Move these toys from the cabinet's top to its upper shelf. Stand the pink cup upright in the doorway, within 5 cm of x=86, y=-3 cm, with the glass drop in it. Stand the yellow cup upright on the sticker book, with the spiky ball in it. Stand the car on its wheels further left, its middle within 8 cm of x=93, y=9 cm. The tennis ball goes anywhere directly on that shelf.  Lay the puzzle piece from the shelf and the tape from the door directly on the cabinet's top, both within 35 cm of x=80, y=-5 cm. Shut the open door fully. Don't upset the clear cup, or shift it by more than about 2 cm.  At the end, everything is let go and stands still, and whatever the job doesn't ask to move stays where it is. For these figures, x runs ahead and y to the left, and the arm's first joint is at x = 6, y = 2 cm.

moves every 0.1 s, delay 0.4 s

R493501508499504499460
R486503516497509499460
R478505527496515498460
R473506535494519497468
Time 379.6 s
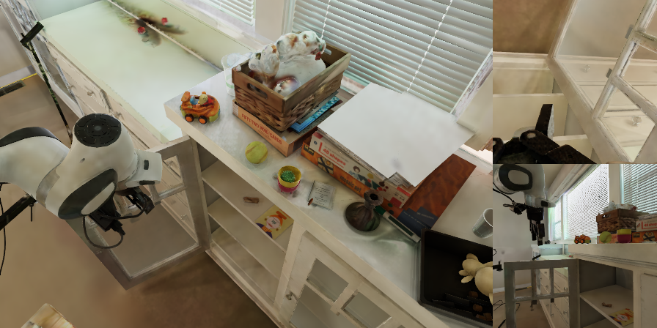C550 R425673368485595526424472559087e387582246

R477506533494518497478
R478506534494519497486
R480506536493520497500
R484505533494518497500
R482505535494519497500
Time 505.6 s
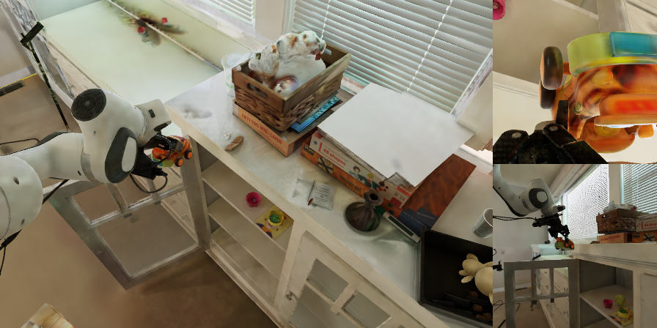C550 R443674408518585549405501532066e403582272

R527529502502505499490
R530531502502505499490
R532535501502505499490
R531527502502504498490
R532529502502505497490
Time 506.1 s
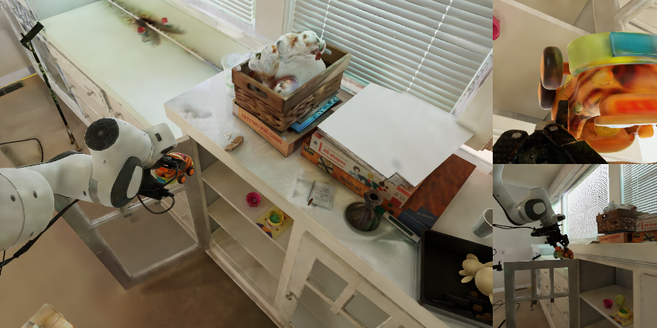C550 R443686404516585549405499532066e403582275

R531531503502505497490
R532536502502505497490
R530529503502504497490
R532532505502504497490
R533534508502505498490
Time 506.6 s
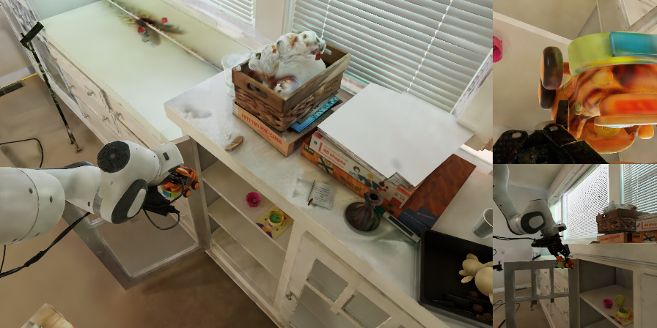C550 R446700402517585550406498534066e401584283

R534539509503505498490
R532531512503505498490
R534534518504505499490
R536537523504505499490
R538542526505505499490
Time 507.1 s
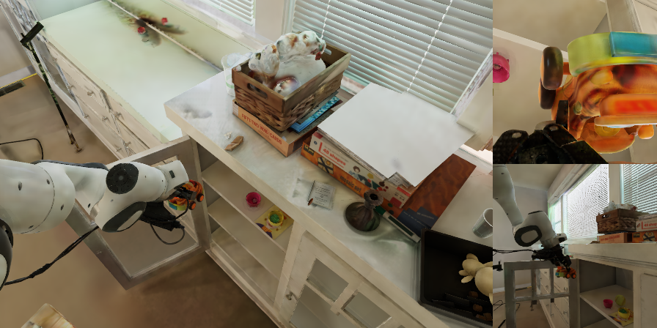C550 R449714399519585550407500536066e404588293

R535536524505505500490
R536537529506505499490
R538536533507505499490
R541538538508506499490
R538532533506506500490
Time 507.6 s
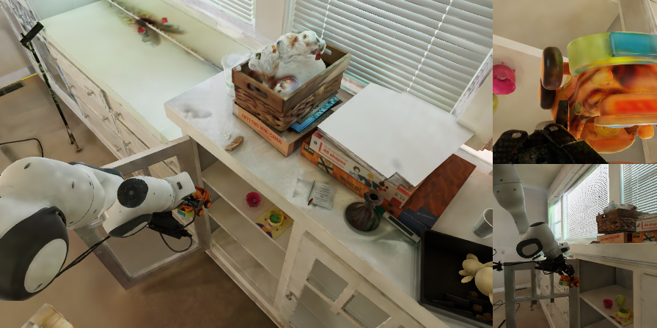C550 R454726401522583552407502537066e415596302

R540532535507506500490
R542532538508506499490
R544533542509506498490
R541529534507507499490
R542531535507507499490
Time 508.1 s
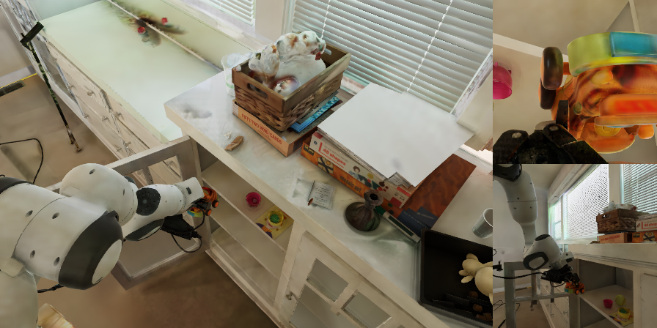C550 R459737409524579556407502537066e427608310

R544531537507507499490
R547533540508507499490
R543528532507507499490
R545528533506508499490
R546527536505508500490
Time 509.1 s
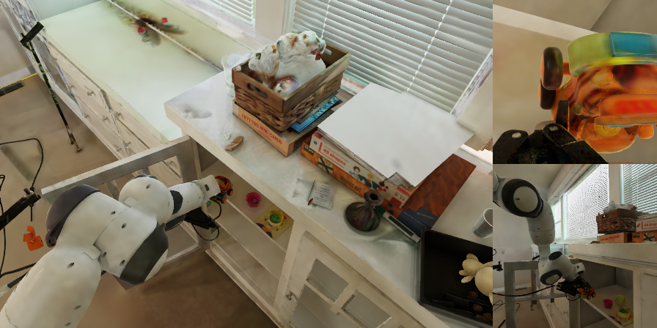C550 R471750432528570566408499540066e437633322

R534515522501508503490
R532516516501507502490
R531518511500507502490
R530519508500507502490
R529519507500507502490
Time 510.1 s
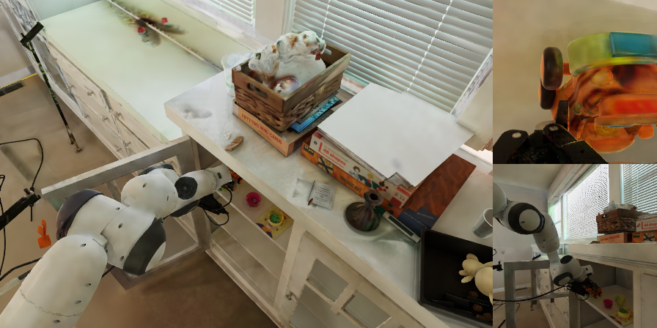C550 R479755448529569566410496544066e432646330

R523512499500505502490
R523512497500505502490
R522512497500505502490
R522512496500505502490
R521509497500504501521
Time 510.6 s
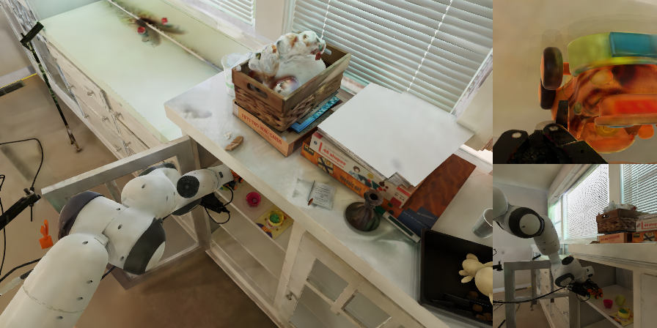C550 R480756450529569566410495544066e431649331

R516504500500503500521
R511502500500502500522
R504502501500501500515
R499500502500500500507
R496499502
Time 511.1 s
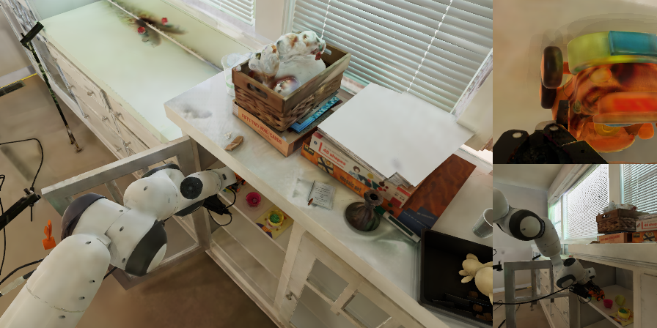C550 R485759450530570565412494548072e431652331

R496498501
R498498500
R500499498
R501499498
R501499498
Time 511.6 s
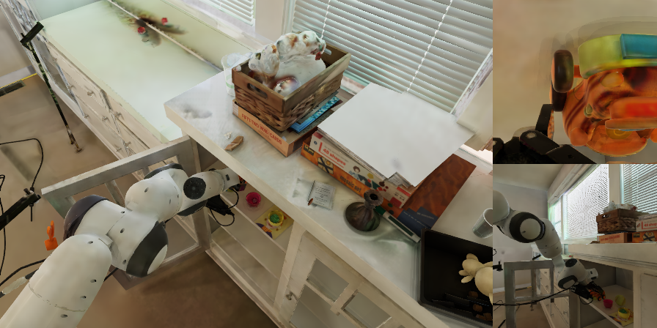C550 R486760450531569565413494548087e431653332

R500499498
R499499499
R499499499
R499499499
R499499499
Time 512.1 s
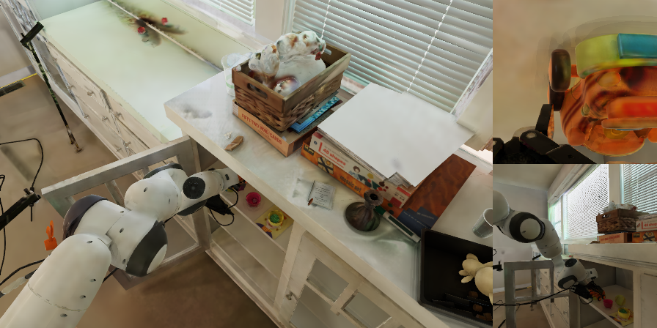C550 R486759450531569565413494548087e431653332

R499499499
R499499499
R499499499
R499499498
R499499498
R499500498
R499500498
R499501498
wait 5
R494491493502500499500
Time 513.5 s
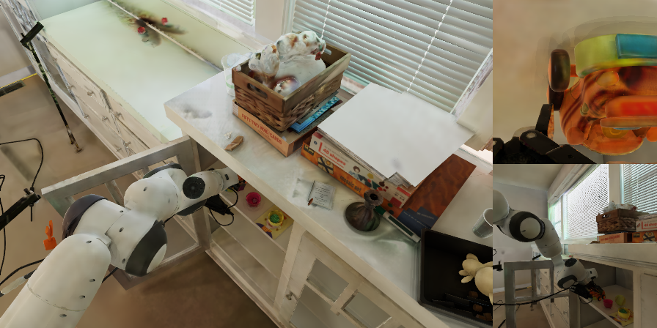C550 R486760450531570565413494548087e431653332

R487483486504500498500
R479481474503500497500
R473484466502499497500
R469488459500498498500
R476491467499498498500
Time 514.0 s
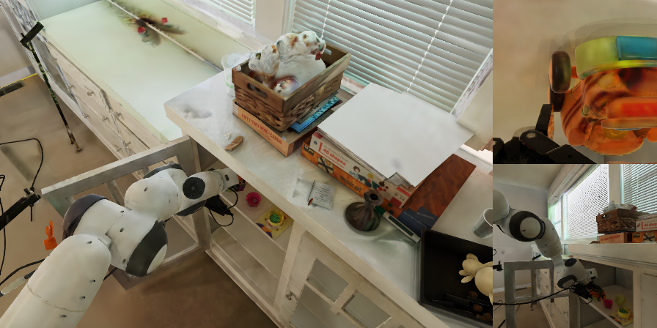C550 R485759449531569565413493549087e432651331

R479486465497497498500
R482480464496497498500
R481474461495497499500
R485476469496497499500e491458487
R485466462493497500460e481443482
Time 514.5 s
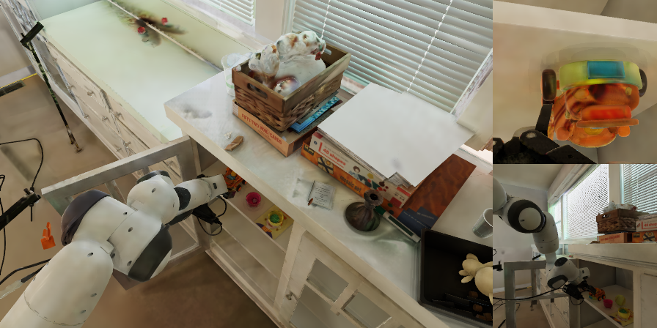C550 R475756437531569565413493549087e436641326

R484457455489496501460
R478447452486495503460
R473436451485494504460
R464428459486494503460
R458424466488492503460
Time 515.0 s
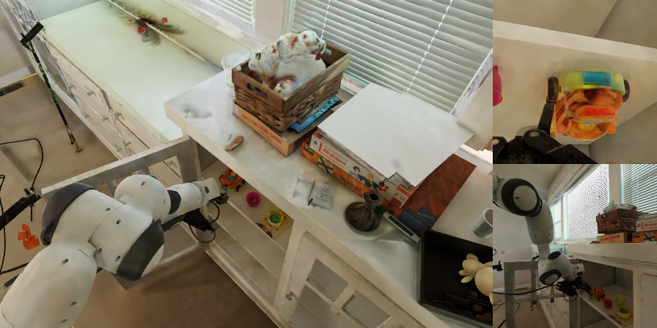C550 R469748425528574561411497545075e432625320

R466442479492494501460
R462444488494494501461
R461446493494494502470
R456442497494493502480
R451434501494492502488
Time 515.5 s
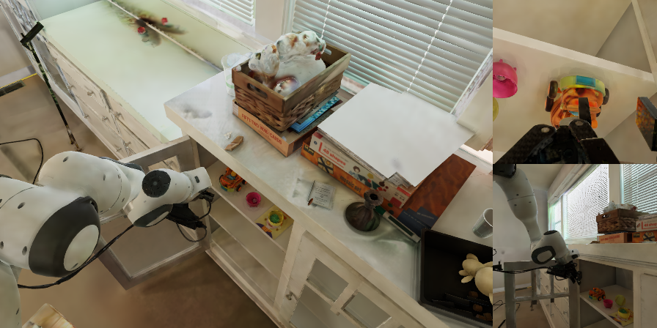C550 R459727410520585549408500538029e414600309

R448432503494491502500
R447431505493491502500
R444436513492490501500
R443440521492490500500
R449452532492490499500
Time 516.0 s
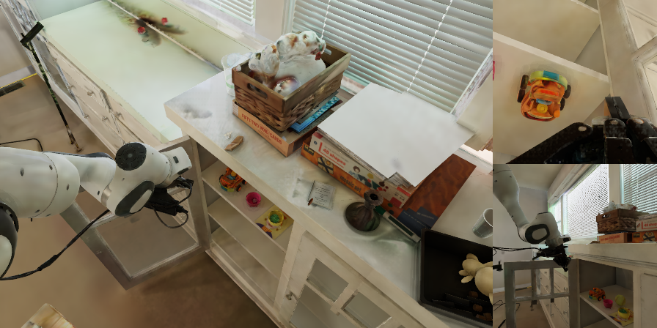C550 R443709407513590541405500530000e399588294

R456464539493491498500
R462474544493492497500
R475482540495494496500
R475489545495495496500
R472493549494495497500
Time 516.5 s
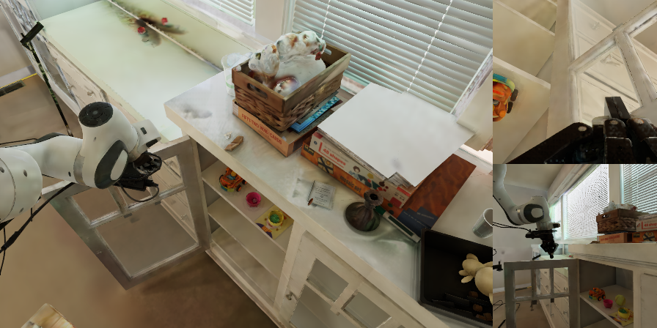C550 R421692407502595530402497518000e398583283

R466494553494494497500
R472494550496494497500
R472500551496493497500
R471505551495492497500
R468508552494492497500
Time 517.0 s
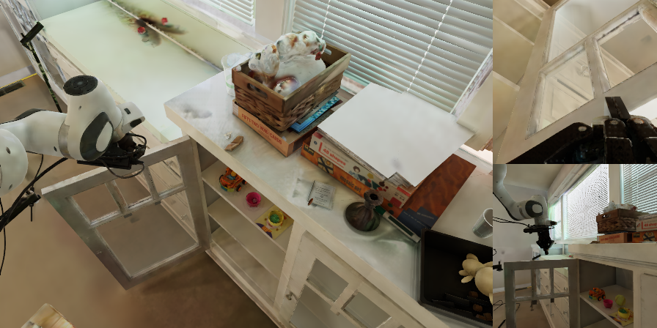C550 R409689413500598520401497511000e394586289

R472519549496492497500
R478527545497493497500
R485530539499494497500
R491523533500496498500
R495519529501496498500
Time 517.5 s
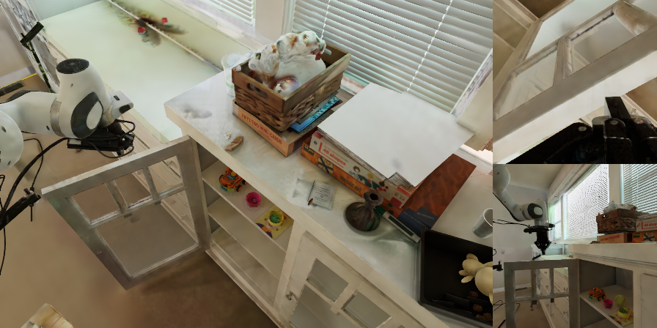C550 R398691422498599512400498505000e389591300

R497514527502497498500
R497512525503497498500
R497511525504497498500
R497511525504497498500
R497511525504497499500
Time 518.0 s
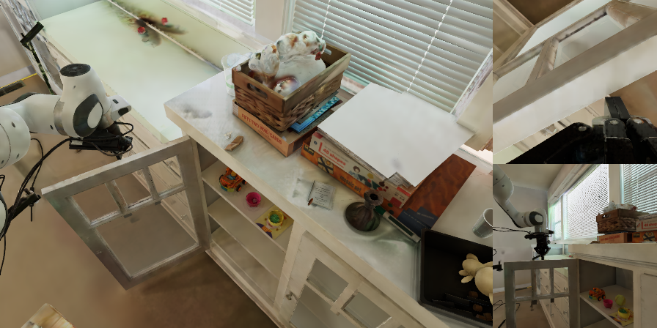C550 R395701426499600507400499503000e386596309

R497511525505497499500
R497511525505497498500
R497509525505497498500
R496506524505497498500
R496503524505497498500
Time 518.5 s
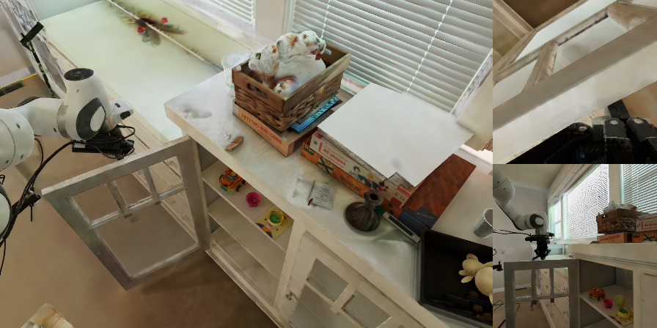C550 R395705426499600506400499503000e386598311

R496501524505497499500
R496501523505497499500
R496501523505497499500
R497501521504498498500
R498501516502498499500
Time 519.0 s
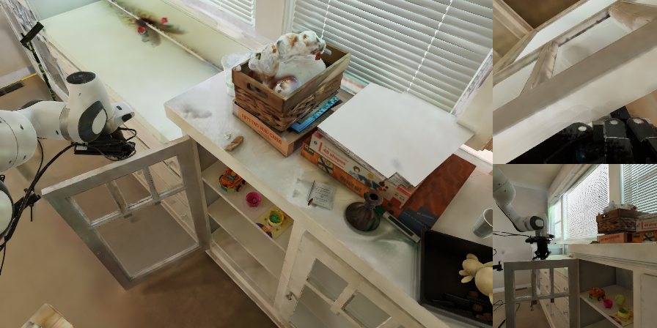C550 R395707426499600506400499503000e386599312

R499501510
R501500505
hold
R501499498
R499499496
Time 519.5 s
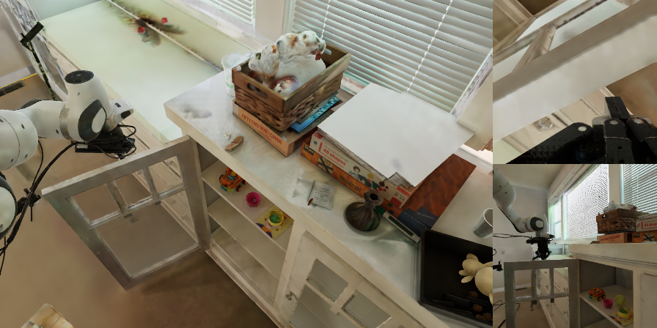C550 R394708432500599510400500500000e385600314

R499499496
R498499496
R499499496
R499499496
R499499496
R500499496
R504498487500501500500
R508498478
R513498469500502500500
R517497464
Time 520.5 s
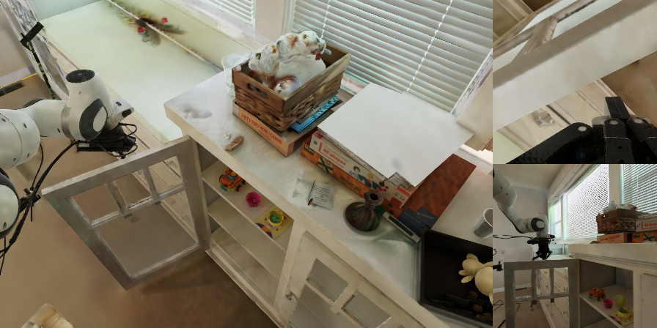C550 R394708433500599510400500500000e385601314

R521496461503503499500
R523497458504503498500
R530499450504504498500
R534499446504505497500
R531499451503505498500
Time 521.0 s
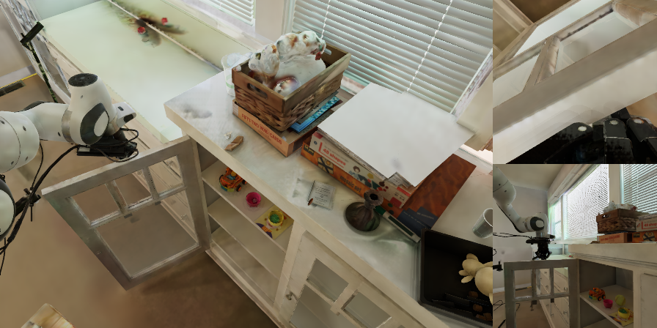C550 R397708426498600510400498502000e387597310

R532499452503506498500
R534499456504507498500
R535498460506508497500
R538498463506509497500
R540498464506510497500
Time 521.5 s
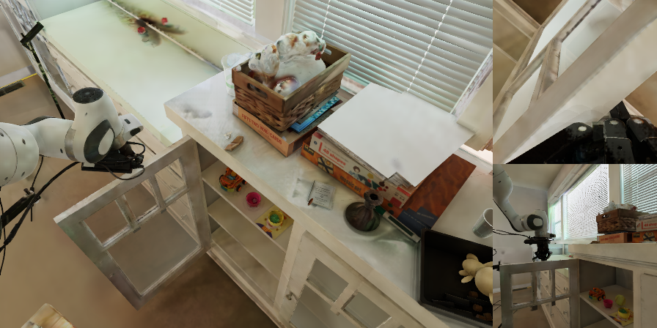C550 R406708412499599512400498507000e391590299

R541497466505510498500
R544497469506511498500
R547496473506511497500
R547496476507511497500
R549497480509511496500
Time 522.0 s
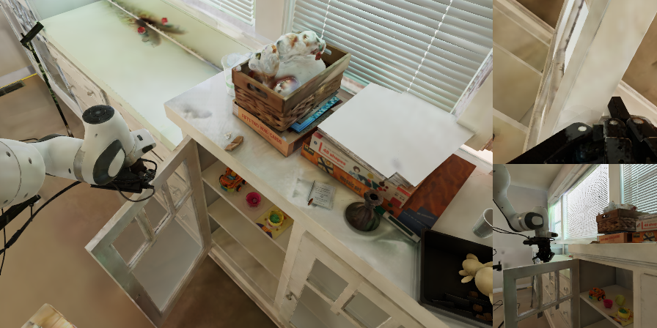C550 R419708400502599516401499516000e396586290

R550497484511511496500
R549497486512511495500
R550499489513512494500
R551500492514511493500
R550501495514511493500
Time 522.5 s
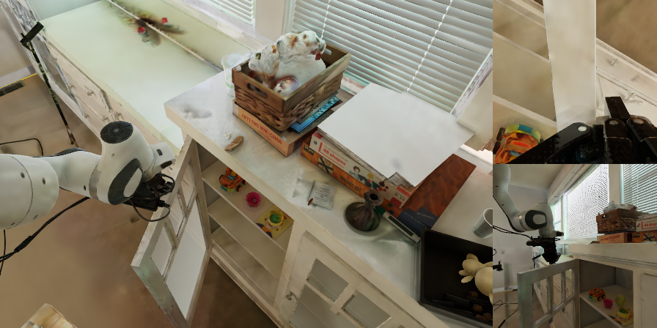C550 R436708393506597523404499528000e400584284

R551502499514511493500
R552504504514510493500
R551506507513508493500
R552507511512507491500
R551507514511506490500
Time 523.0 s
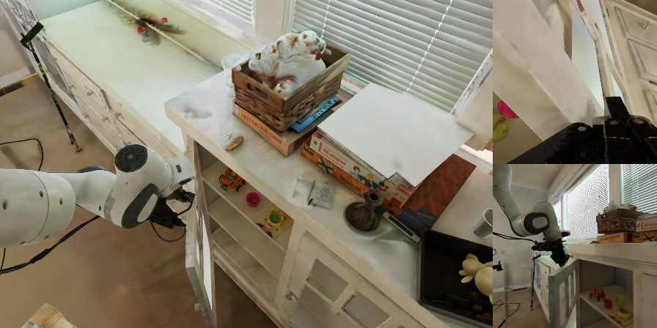C550 R454708390515592536409499541000e403584284

R542505515509505491500
R535504515507504493500
R534504515506503493500
R530502515506503494500
R535502517508503493500
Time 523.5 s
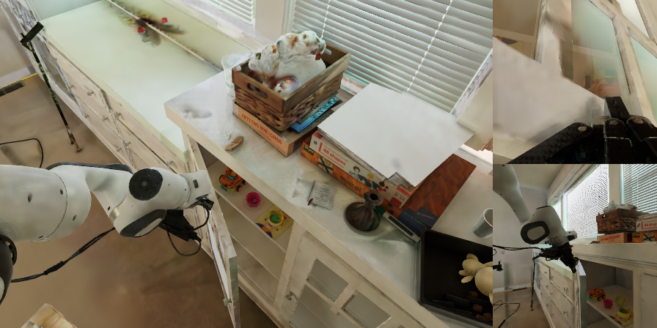C550 R469710391525584547413498549000e406587289

R530502515507503494500
R533503517508503494500
R534503519508503494500
R529503518507502495500
R527503517507503495500
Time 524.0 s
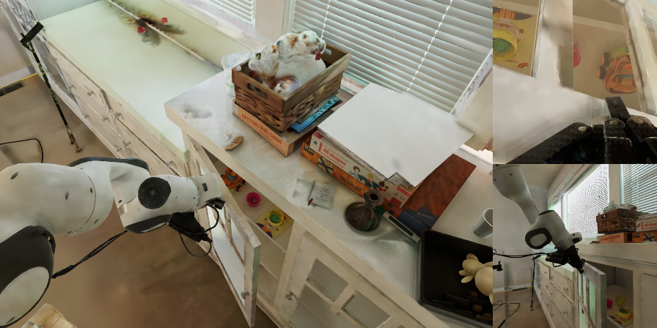C550 R477711394531579552415499552000e416591293

R523502517507503496500
R519501517507503496500
R514500514506503497500
R513500513505503498500
R513499512505502498500
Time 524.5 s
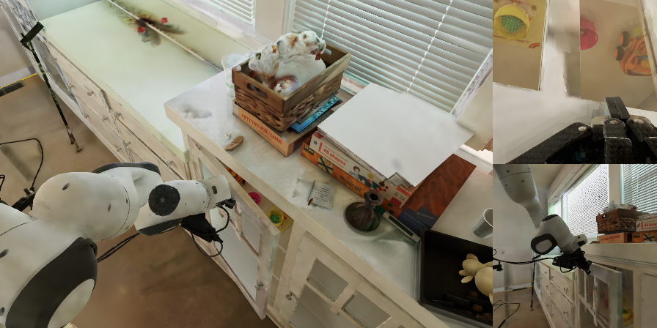C550 R485712398536574556415501553000e426595294

R513498512505502498500
R512498511505502498500
R512499510505502498500
R511499510504502498500
R510499509504502499500
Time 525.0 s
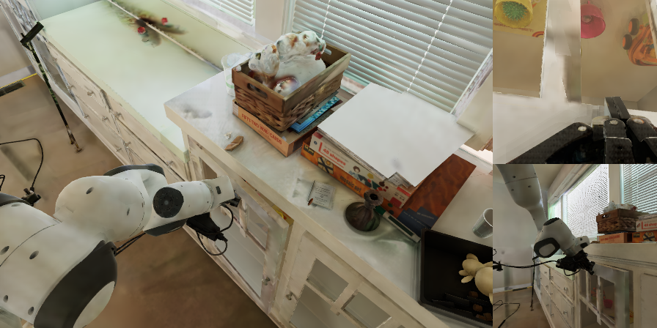C550 R489713400538572558416501554000e431598295

R509498508504502499500
R507498507503502499500
R506498506503502499500
R506498506503502499500
R505498506503502499500
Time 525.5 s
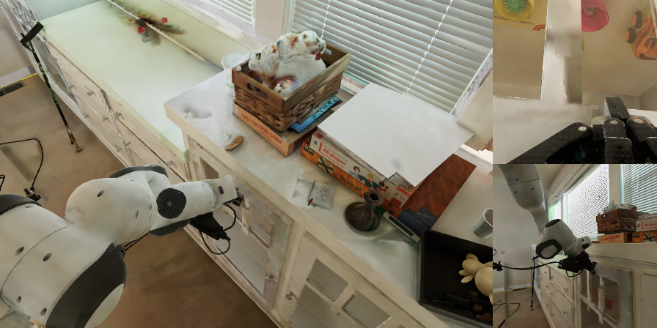C550 R490713402539570560416501554000e433600295

R505499505503502499500
R504499504
R503500502
hold
hold
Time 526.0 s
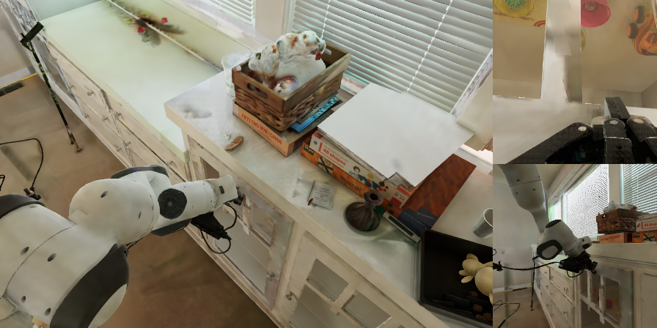C550 R491713403540569560417500555000e434601295

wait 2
R491497490498499501500
R481496480496499502500
R472489471493498504500
R464483464492498505500
R462479460491498506500
R467481465493499505500
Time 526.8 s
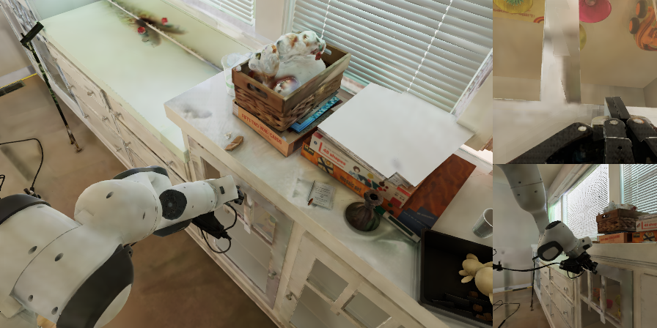C550 R492713403541568561417500556000e433600295

R463476460491499505540
R457473454490499506540
R463477461491499505540
R471480469494498504540
R479489476496500503540
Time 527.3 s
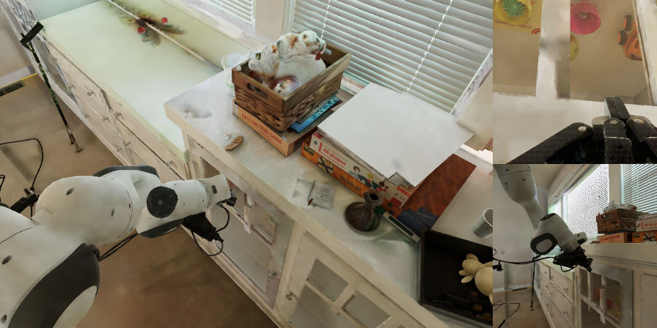C550 R484707396537573558416500554002e423593290

R485498481497500503540
R488503484497500503540
R488504487497500503540
R490501490498500503533
R493498494499500502524
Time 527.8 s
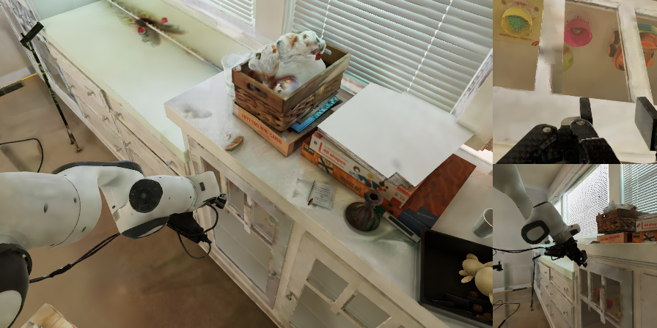C550 R478701390535577554415501553046e410586285

R495496498500500501516
R498497499500500500507
hold
R501502501
R502502502
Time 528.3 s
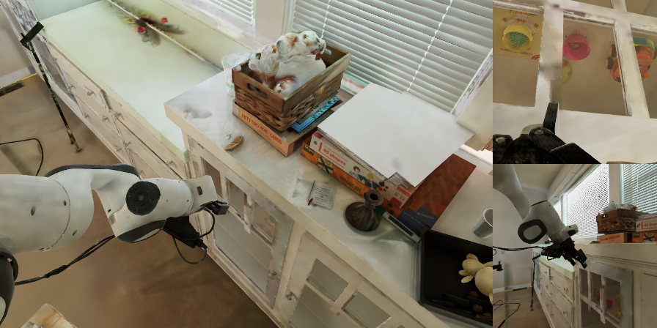C550 R475702386532579552416499553087e407585283

R502502502
R502502502
R501502502
R501502502
R501502502
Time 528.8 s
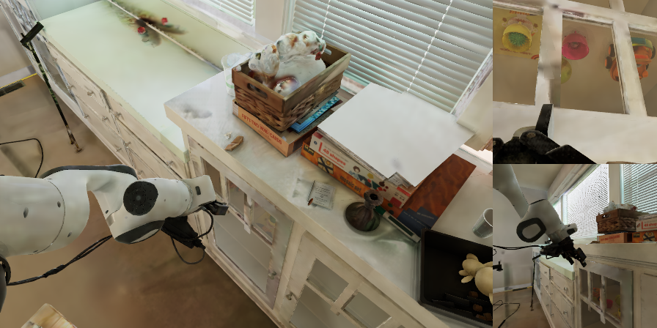C550 R475701386533579552416500553087e406584282

R501502502
R501501502
R502500502
R502499502
R502499502
R502499502
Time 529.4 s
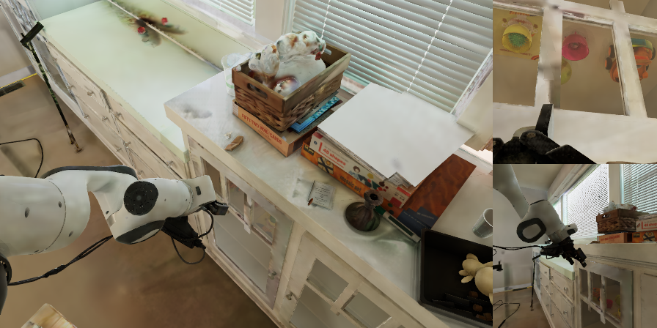C550 R474702386532579552415500553087e407585283

R501499502
R501500502
hold
hold
hold
hold
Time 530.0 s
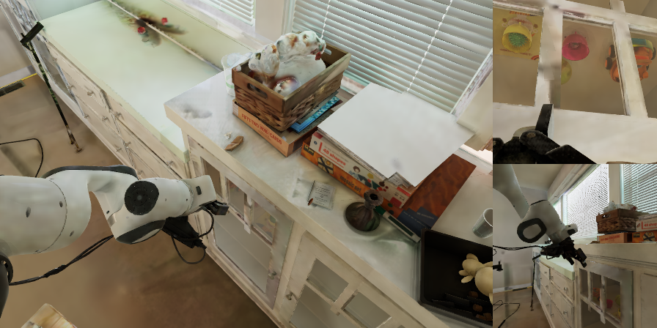C550 R475702386532579552415500553087e407585283

hold
hold
hold
hold
hold
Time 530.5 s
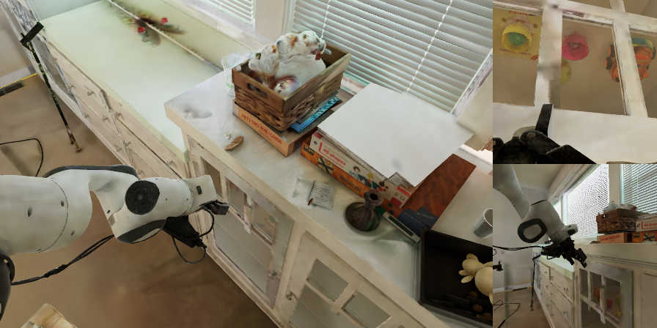C550 R475702386532579552415499553087e407585283

hold
hold
hold
hold
hold
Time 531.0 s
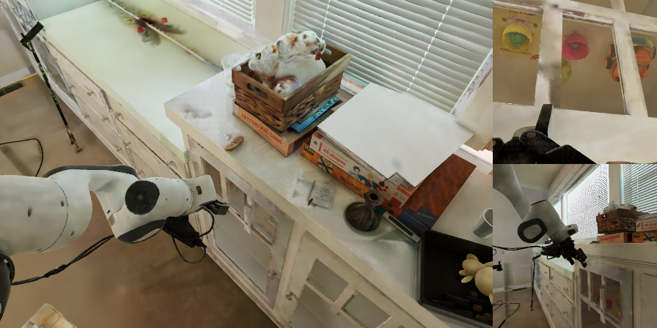C550 R475702386533579552415500553087e407585283

hold
hold
hold
hold
hold
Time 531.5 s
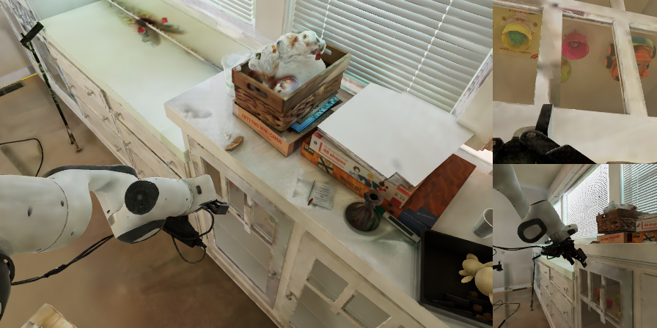C550 R475702387533579552415500553087e407585283

done
